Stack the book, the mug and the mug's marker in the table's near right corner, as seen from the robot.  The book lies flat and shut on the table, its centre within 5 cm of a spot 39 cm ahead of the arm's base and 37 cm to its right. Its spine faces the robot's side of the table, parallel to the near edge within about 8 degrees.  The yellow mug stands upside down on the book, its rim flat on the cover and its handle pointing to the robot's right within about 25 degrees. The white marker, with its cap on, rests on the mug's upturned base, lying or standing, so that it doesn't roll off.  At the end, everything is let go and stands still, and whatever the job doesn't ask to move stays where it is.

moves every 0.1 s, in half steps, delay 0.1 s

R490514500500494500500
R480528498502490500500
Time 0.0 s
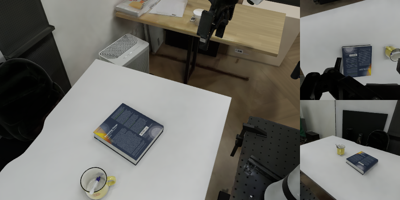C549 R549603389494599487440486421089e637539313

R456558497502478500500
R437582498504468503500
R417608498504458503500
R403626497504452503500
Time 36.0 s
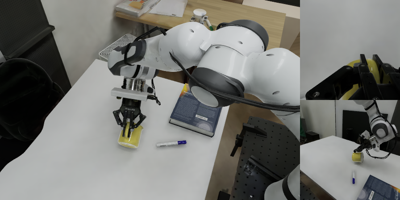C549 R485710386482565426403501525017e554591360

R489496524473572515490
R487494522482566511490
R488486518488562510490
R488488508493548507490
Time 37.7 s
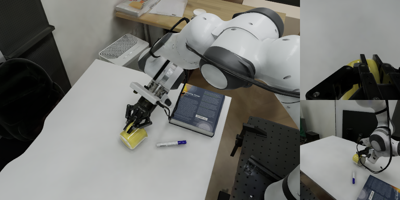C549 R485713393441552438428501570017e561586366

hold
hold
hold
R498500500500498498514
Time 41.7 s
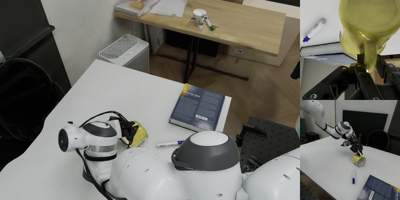C549 R493714401557560557429501570027e539616299

hold
hold
hold
hold
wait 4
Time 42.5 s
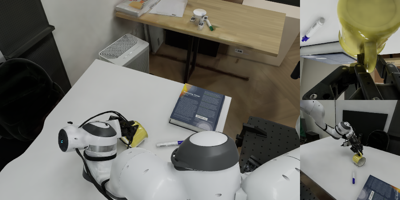C549 R493714402557559557429500570027e539616299

R501500496500500502473
R501500496500500502473
R501498496500500502477
R501498496500500502484
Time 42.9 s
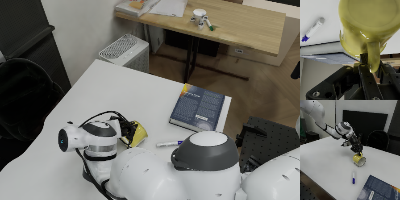C549 R493714402557560557429500570017e539616299

R501498496500500502484
R501498496500500502484
R501482496
R503466496
R524448505498496502490
R546430513497494504490
R586418528493486505490
R621412537489482506490
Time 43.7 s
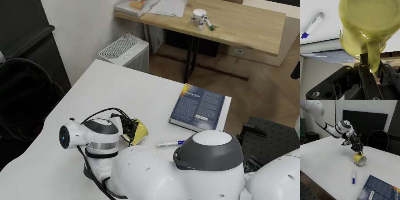C549 R495709403555561558428499570017e540612297

R649416542484480509490
R665424543480478510490
R671444544473478515490
R673460545468478518490
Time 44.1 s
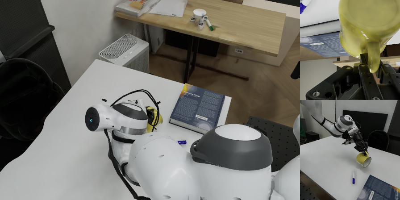C549 R512700413547565559422499563017e544597292

R667474550461478523490
R661482553456478528490
R649488560446480534490
R638494564441480539490
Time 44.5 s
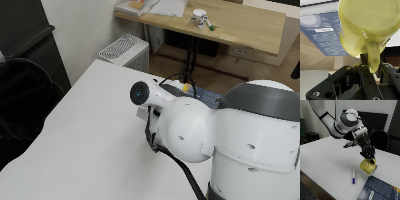C549 R538697423537576553417502555017e550580303

R607502558439484541490
R566490548451486539490
R544486547456486538490
R523484539467486532490
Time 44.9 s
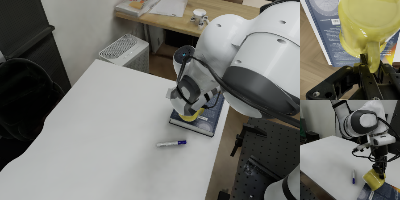C549 R558701432523593530414505550017e563562334

R522500541459490531490
R518504532467494524490
R528518544456494528490
R525528546449494531490
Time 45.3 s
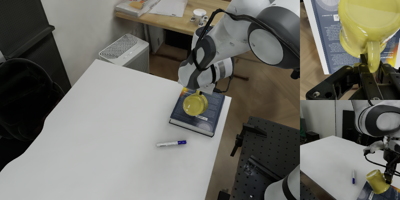C549 R563702438509599512411503546017e578556352

R523540549442496533490
R520548553442498533490
R512560551443498531490
R502572543443498529490
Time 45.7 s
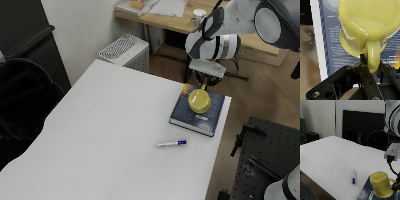C549 R569704443494599484410502544017e587561366

R494578540443500529490
R491580535445500530490
R491578533449500531490
R490570529458500526490
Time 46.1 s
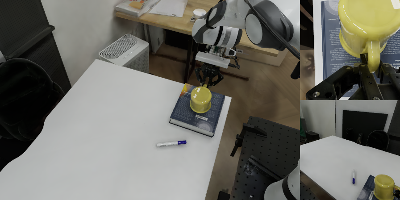C549 R571712447482589458410503543017e591576382

R489560524465500522490
R487550516476500516490
R484542511484500511490
R483528505490502508490
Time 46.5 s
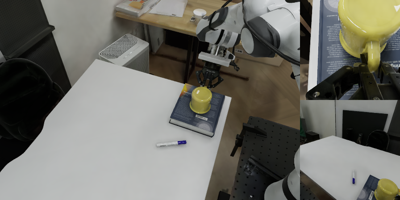C549 R572719450476580445410502543017e596592392

R484518501492502509490
R484510497493502507490
R489506494493502507490
R491506492495504507490
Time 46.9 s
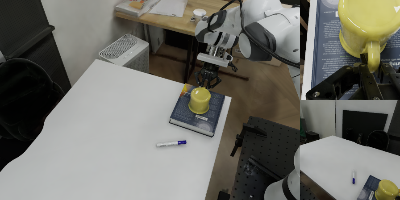C549 R571721451476579443409502542017e596596394

R491508492495504505490
R495508493495504505490
R497506495
R498504498
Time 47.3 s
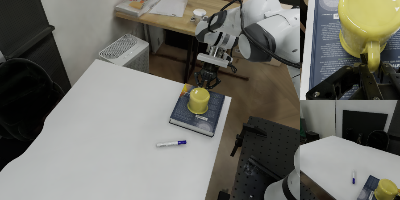C549 R570722451473577442410501543017e596597394

hold
hold
hold
hold
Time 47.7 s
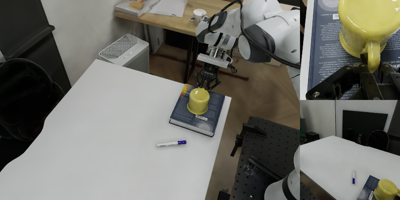C549 R569722451472576442410501544017e596598394

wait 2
R502498498500498498529
R502498498500498498529
R502498498500500498528
R504500501502500498518
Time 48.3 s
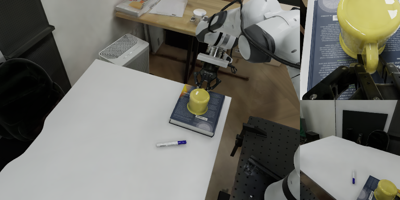C549 R569722451472576441410500543032e596598394

R509488508502500498508
R513476517
R517446528
R521424537
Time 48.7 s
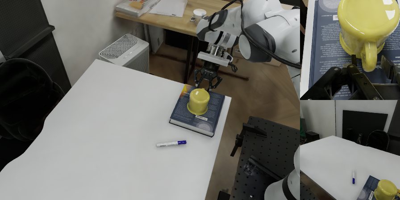C549 R570720452472576442410500543045e597597394

R515396526509500494500
R510380512516500489500
R500368482524496484500
R491362451530492482500
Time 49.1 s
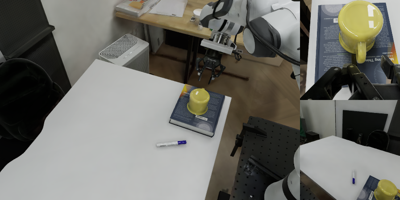C549 R571705458472579445410498543045e597589391

R481390431531478486500
R478418416533464490500
R479462410529446498500
R483496411525432505500
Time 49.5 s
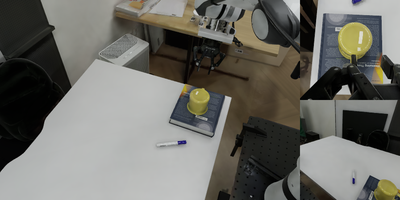C549 R566687452481587455405496532045e593570379

R484514415525422509500
R483522423524418511500
R480520427524416511500
R475514430526416511500
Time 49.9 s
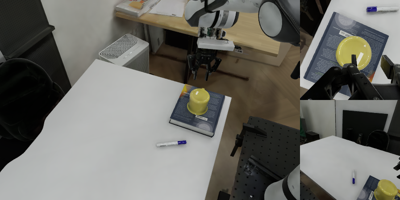C549 R561688440492591459401489494045e591561369

R473510431526414511500
R473508431526414513500
R473506431526414513500
R473506433526414513500
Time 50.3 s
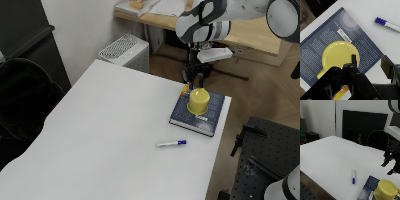C549 R555690430501594467413485453045e590556362

R472506435526412513500
R470504435525412515500
R470504435525412515500
R470504437527412516500
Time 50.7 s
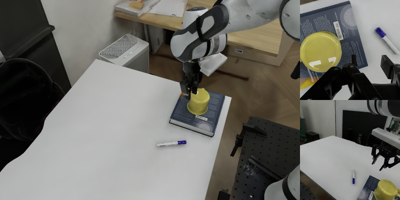C549 R550692420505597478442485420045e591551355

R468502436527414516500
R466502436525414515500
R464516434524422515500
R462530433522428513500
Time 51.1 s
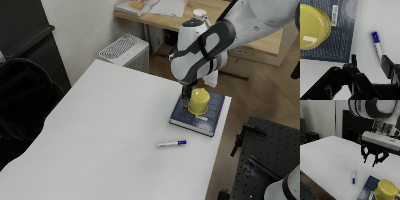C549 R545694411504599490480491402045e592548349

R458562433518446510500
R453588429515460507500
R448612434509474506500
R445630438507484504500
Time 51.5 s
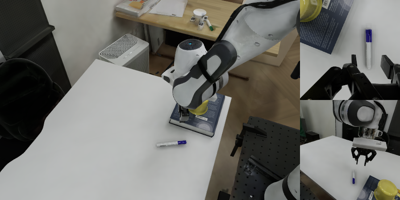C549 R540702400502600498505498400045e588549348

R455636458505490503500
R462634476505494503500
R470624496504496503500
R472612507
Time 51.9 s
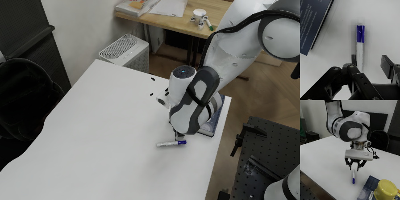C549 R536720392502600499510498400045e577558354

R473592511503498505500
R473576511505498505500
R474558509505498505500
R476546507505498505500
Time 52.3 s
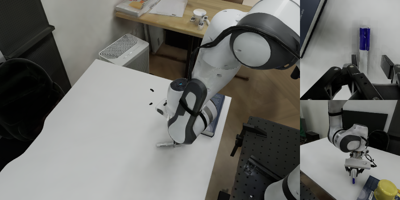C549 R536733392502600499510498400045e570568360

R476530505503498505500
R476518505503498505500
R477510504503498505500
R479506504503498505500
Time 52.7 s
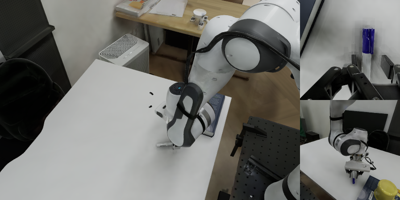C549 R536737392502600499510498400045e568572362

R481504502503498505500
R482506500503498505500
R484506501
R488506498
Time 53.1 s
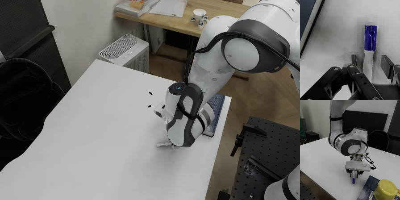C549 R534738393502600500510499401045e568572362

R492504498
hold
hold
hold
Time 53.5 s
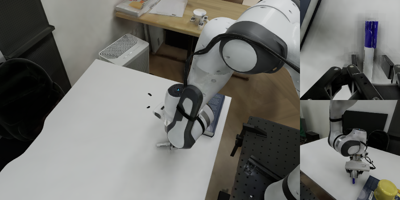C549 R533738393500600500510500401045e567573363

hold
hold
hold
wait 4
R502498498500500500460
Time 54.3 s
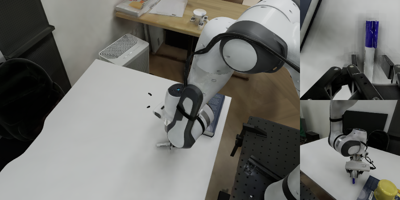C549 R533738393500600500510500401045e567573363

R502496498500500500460
R502496498500500500460
R502496498500500500469
R502496498500500500480
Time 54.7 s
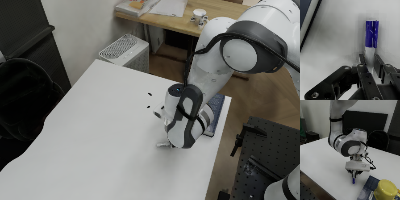C549 R533738393500600500510500401018e567573363

R502494498500500500486
R502494498500500500486
R502494498500498500486
R502478498
R502462498
R502426498
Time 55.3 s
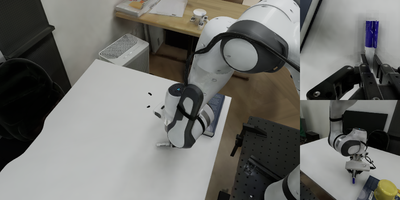C549 R533737393500600500510500401015e568572362

R502394498
R507356497
R509330496
R523328509
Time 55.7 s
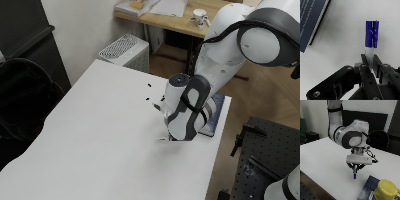C549 R531724394499600501510501401015e574563357

R536338522
R560370549
R575402572
R591436598
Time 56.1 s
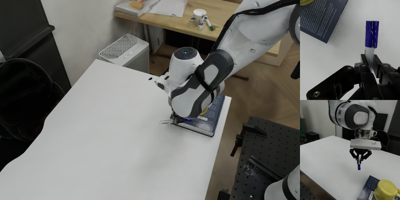C549 R536701400499600501510501401015e588549348

R599462618
R598478630
R593486637
R573508623
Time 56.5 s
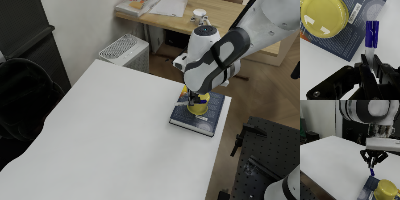C549 R552694417500600502510502401015e597546349

R558532609
R536556585
R523570568494500501490
R506566550
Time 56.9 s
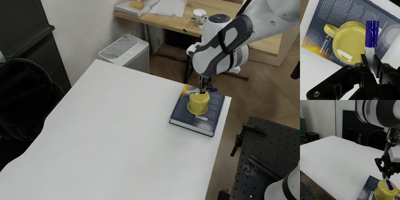C549 R565695432501600502510502401015e598549355

R496556540
R488546528
R485538522
R484528517
